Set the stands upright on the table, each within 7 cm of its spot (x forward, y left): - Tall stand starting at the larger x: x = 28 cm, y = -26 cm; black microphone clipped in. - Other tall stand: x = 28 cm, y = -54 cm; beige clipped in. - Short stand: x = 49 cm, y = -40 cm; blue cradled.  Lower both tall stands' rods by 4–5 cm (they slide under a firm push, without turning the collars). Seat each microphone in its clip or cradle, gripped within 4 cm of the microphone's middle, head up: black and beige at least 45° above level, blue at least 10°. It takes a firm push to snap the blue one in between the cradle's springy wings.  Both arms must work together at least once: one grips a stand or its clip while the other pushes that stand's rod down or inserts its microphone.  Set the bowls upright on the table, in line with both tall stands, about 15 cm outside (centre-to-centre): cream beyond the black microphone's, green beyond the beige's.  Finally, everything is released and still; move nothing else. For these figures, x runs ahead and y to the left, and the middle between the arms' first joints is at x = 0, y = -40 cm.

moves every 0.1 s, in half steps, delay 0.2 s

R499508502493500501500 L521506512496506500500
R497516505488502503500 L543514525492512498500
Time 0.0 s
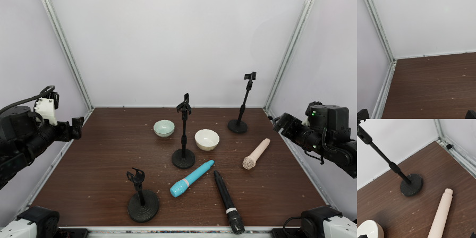C539 R597602361506545589586543473093 L408590363497522597599514500093

R497522507480502504500 L564520537489518499500
R494516508480504506500 L578514546491522496500
R495500506486504506500 L567492541499516493500
R497498507487504509500 L569476542505516489500
R497498505487504509500 L575462543509518486500
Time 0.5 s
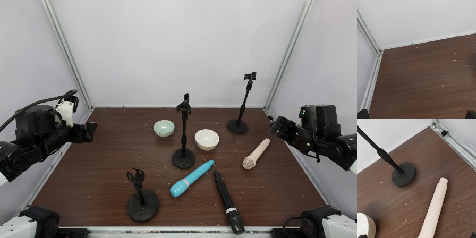C539 R596609363507557582586538466093 L418602369506538592598517487093

R496504509484504510500 L583462549509520486500
R496508509480506508500 L588470551504520487485
R496510509480506508500 L593474551504522487485
R497508507479508507500 L594472550503522484490
R500500504488506507500 L569462537507516486500
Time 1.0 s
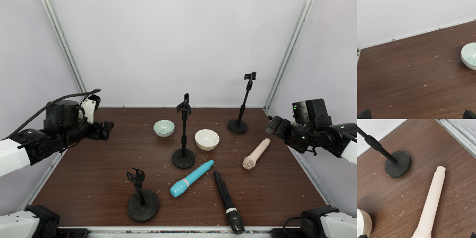C539 R595613364505568573584537460093 L431606376516544588596514475079

R500502504486506506490 L570464538507516486485
R500504504485506508490 L577466539507516486485
R497508510480508508493 L593474547505520485490
R498504508486506506500 L573474537504516487500
R497504505484506506491 L571474536504516487485
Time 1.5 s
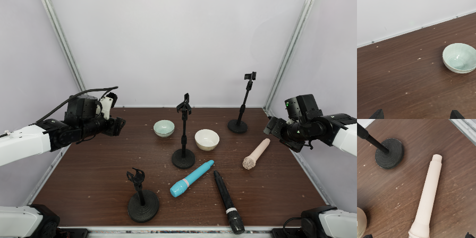C539 R594616365505577564582534454084 L444609382526549583593511464064

R498506504483506507491 L577470539505518485485
R498508508480508508494 L594474545503520484490
R500504504486508506500 L577474535504516487500
R499506502484506506491 L576478532502518486500
R498506504482506505491 L578476535502518486500
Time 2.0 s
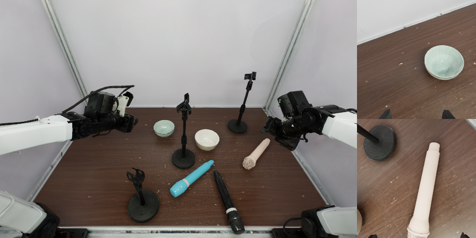C539 R593620367504584553580530448076 L456613388535553577589507455049

R497510507479508507494 L594478545501520485500
R499506506484506506500 L579480534502516486500
R499508502484506506495 L579484529502518487500
R500508500482506505495 L580482532502518486500
R497510505480508506500 L595482543501522485500
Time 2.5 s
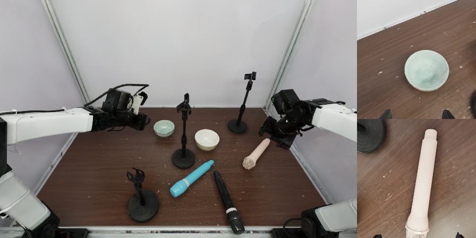C539 R592624367502590543578525443066 L467617393542556571585503447049

R500508504482508505500 L578482531502518487500
R500508500482508505500 L578488526501520489500
R500508500481508507500 L581488526499520488500
R499510502479508507500 L596492535499524488500
R499508502482506505500 L574496522498518490500
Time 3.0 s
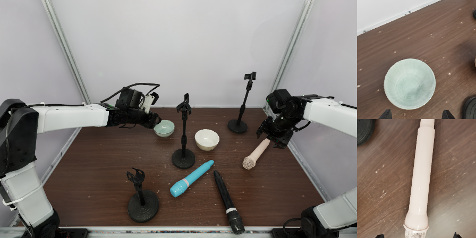C539 R590627369501595533576520439063 L479619400551557565580498439049

R499508497482506505500 L574506513495520493500
R497508496482506505500 L577508510495522493500
R498508499480506504500 L591502519495524491500
R497512501478508505500 L599514512493528492500
R498514499478508505500 L598524500492530494500
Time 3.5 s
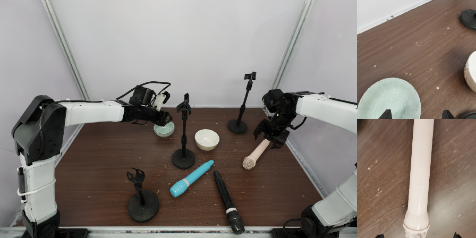C539 R589631370499598522575516436063 L492623406559557557573493432049

R500508496480508504500 L582518495494526495500
R501508494480506504500 L580516485494528495500
R500506496480506504500 L574512480494526495500
R502504496482506505500 L566504483496524494500
R501506494483506503500 L558504477495522496500
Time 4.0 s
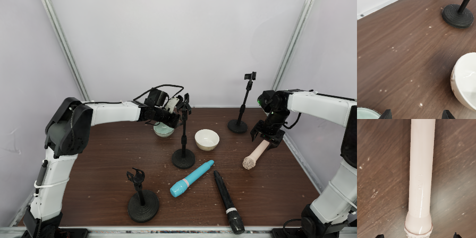C539 R588634372497599512573510433063 L506631407567559545564487424049

R503502490485506504500 L550504475495520496500
R502500492486506502500 L544498477498518495500
R503498495488506503500 L542496478498516495500
R503498493488506501500 L536494480500514496500
R503498493488506501500 L533490482500512496500
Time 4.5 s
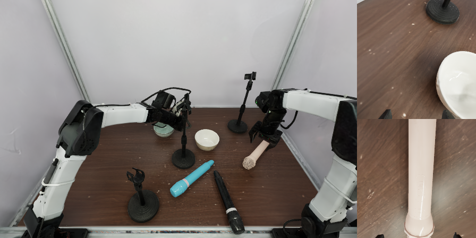C539 R587637372495600505572507431063 L512635404571560537557483419049

R504496491488506501500 L531490482500512496500
R503496493488504501500 L530490483500512496500
R503496493488504501500 L531492482500512496500
R504496491491504500500 L527490484502510496500
R506494492493504501500 L522488486502510496500
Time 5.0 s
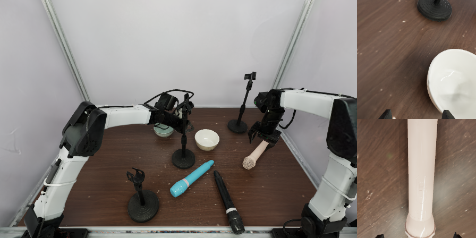C539 R587638373494600501572505431063 L515636401572560534554482418049

R507492490494504499500 L520486492502508496500
R507492490494504499500 L516484494502508496500
R506492492494504499500 L515484496502506496500
R505494494496504500500 L515484496502506496500
R504496495 L513486495502506496500
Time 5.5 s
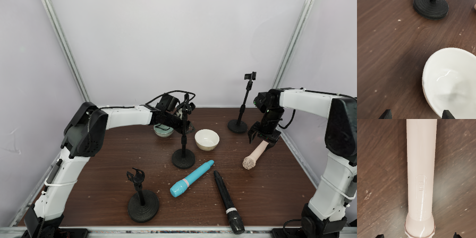C539 R587638372494600499571504430063 L516637400573561533553482417049

R502498496 L510492494
L505498494
L502502496
hold
hold
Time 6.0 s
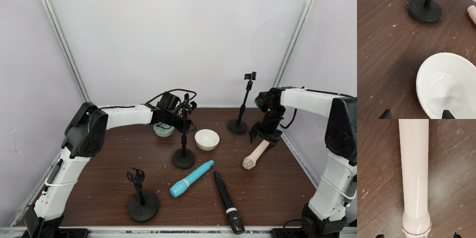C539 R588637372494600498570503429063 L518635400575559531550482415049

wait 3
R497524501 L516514508
R496546500502498501500 L536528513
R494568499 L553540519
R493584497 L559550515
R493580501 L551546514
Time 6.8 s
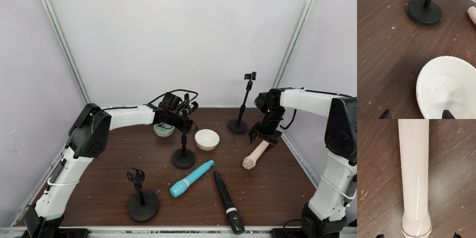C539 R588640371494600497570503429063 L523638402575558531549482414049

R493572505 L541534517499494502500
R492558507505498503500 L528522520499492502500
R492550507505498503500 L521514521500492500500
R494536504504498502493 L510508516499492502483
R495524502504498500493 L502506510499492502483
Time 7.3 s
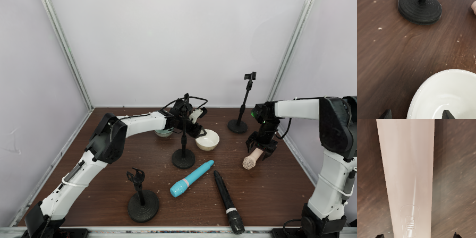C539 R588652371493600497570502429063 L532646404576558529547482414049

R496514498503498499495 L497502505499492502489
R497512496 L498498504499492502500
R496512494 L498498504499492502500
R497512492 L497498505499494502500
R497510492 L497496505
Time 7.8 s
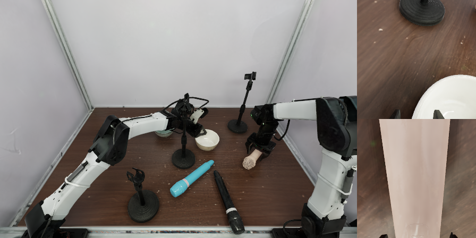C539 R588654372493600498570503429057 L533647404575559530548482414032

R497506496 L497496505
R497500501502498501460 L498494504501498498468
R499498502502498501460 L499496502501498498468
R500498500500500500460 L499498502501500498484
R501498498500500500467 L500498500501500498490
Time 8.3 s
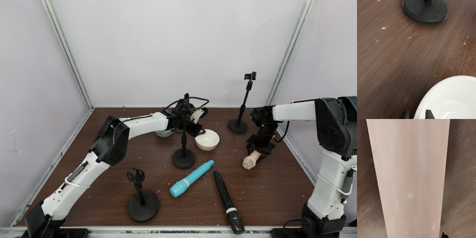C539 R587655371493600497570503429038 L533647405574560531550482415014

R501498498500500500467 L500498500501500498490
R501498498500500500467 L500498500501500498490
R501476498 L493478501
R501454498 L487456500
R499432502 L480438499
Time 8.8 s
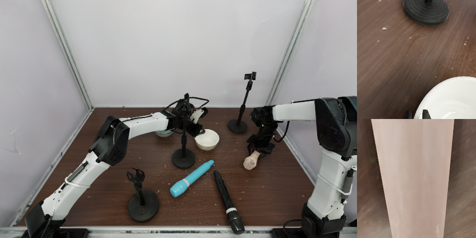C539 R587655371493600497570503429034 L533647405574559532551482416011

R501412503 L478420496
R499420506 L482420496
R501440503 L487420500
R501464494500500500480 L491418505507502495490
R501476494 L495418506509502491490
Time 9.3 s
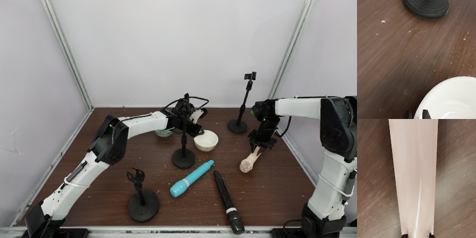C539 R587647372493600499570504429000 L531647403572563529551481416011

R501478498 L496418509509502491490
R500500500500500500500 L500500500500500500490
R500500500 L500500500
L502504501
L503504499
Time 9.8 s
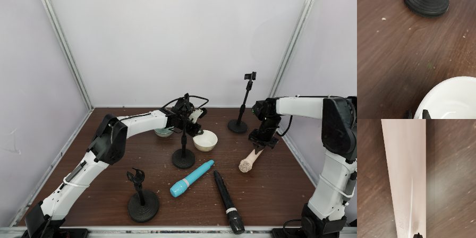C539 R587647371493600496570502429000 L530646403571564529551481416011

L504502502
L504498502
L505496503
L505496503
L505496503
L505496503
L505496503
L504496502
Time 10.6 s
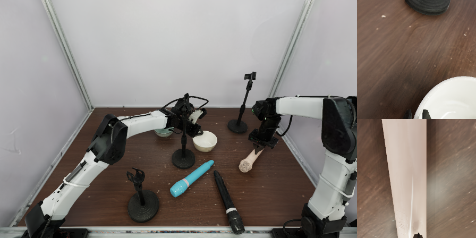C539 R587647371493600497570503429000 L530647403571564529552480417011

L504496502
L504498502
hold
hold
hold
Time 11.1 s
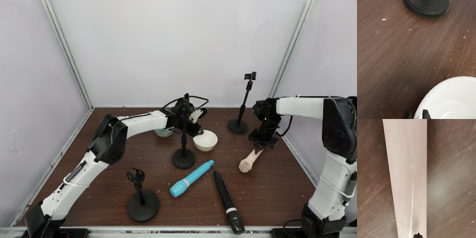C539 R587647371493600497570503429000 L530646403572563529551481416011

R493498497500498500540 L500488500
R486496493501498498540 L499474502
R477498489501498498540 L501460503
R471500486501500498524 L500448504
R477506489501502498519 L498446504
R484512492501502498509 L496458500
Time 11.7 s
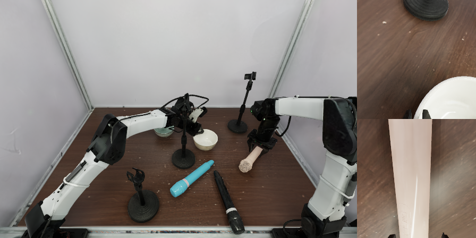C539 R585646369493600497572503430048 L531643403572563530551481416011

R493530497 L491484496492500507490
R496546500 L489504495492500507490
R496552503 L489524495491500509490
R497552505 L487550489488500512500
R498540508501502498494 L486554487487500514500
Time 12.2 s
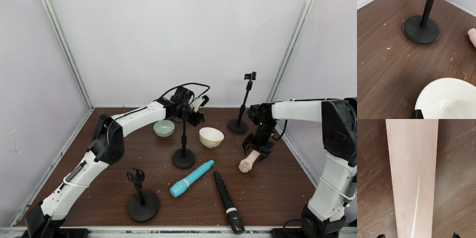C539 R582651367493600497572503430061 L532630405575558533550483415000

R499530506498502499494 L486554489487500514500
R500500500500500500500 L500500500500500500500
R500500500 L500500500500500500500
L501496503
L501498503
